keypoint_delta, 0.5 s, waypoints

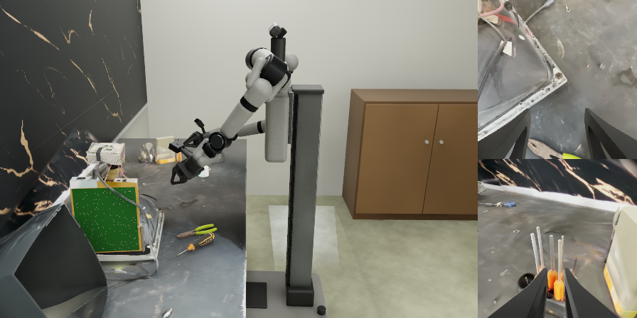R -266 724 2201, -86 14 -49, -49 1 87, 15. L -221 640 1537, -61 70 37, 51 0 86, 49. Base. Camera 842, 0 34 94, 100 0 0

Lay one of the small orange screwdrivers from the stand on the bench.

R500500500498500504502499496 L500499500500499503497499495 B500500500
